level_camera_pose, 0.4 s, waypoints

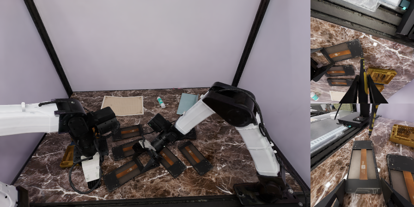R -77 609 348, -72 49 -49, -56 0 83, 73. L -213 508 293, -2 100 4, -95 -1 -33, 15. Camera 622, -1 63 78, 100 1 0
R481652337428549451444500583073 L447627323498600504405499467015

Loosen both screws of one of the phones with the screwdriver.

R481652337428549451444500583062 L447627325499600506406501466000
